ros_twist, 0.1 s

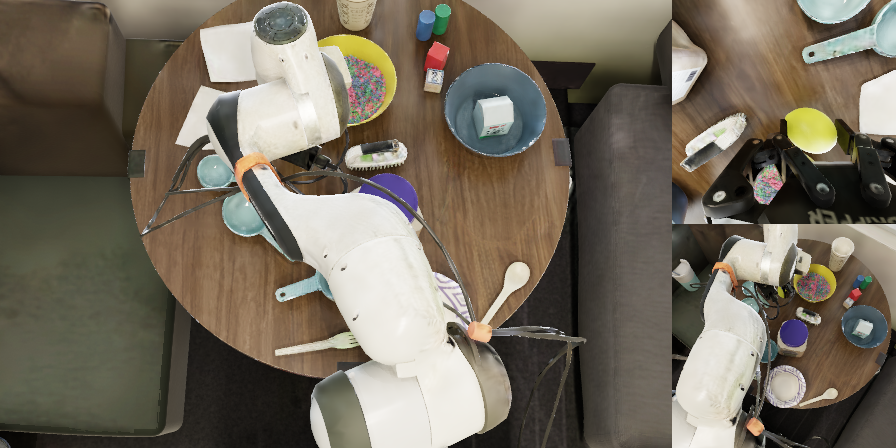R 662 206 75, 2 -1 -100, 38 92 0, 57. Camera 147 117 1219, 30 1 -95, 4 -100 0

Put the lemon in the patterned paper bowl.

twist: {linear: {x: -0.162, y: -0.014, z: 0.052}, angular: {x: -0.03, y: -0.01, z: -0.16}}
gripper: {position: 0.017}
